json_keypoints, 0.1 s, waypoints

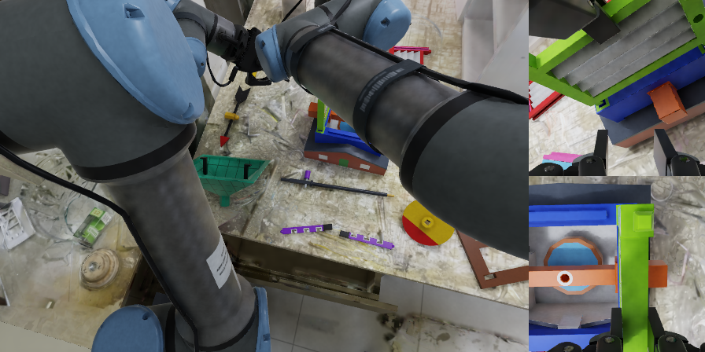R 618 64 224, 0 1 -100, 9 100 1, 17. L 639 170 211, 17 -71 -68, -79 31 -52, 32. Camera 91 7 885, 36 21 -91, 23 -96 -13
{"right": {"points": [618.5, 63.3, 344.3, 616.6, 46.1, 224.1, 619.9, 82.7, 224.5]}, "left": {"points": [618.7, 254.8, 293.2, 618.3, 177.7, 197.7, 659.5, 161.5, 224.7]}}

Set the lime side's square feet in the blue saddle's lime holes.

{"right": {"points": [617.9, 64.2, 340.7, 617.5, 54.6, 220.6, 619.3, 74.5, 220.7]}, "left": {"points": [618.1, 254.8, 293.4, 617.9, 177.7, 197.9, 659.2, 161.5, 225.1]}}
